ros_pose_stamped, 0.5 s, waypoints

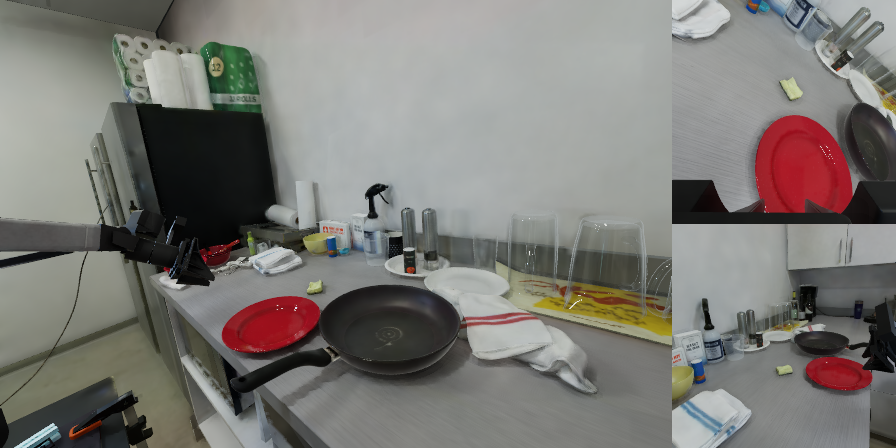R 422 106 144, 84 -19 -51, 13 -84 53, 38. Camera 216 -648 406, 66 72 -21, 71 -69 -11
pose: {position: {x: 0.4220, y: 0.1065, z: 0.1441}, orientation: {x: 0.847, y: 0.192, z: 0.447, w: 0.213}}
gripper: {position: 0.0380}

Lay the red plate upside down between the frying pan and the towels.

pose: {position: {x: 0.4599, y: 0.1401, z: 0.0537}, orientation: {x: 0.755, y: 0.313, z: 0.441, w: 0.372}}
gripper: {position: 0.0319}
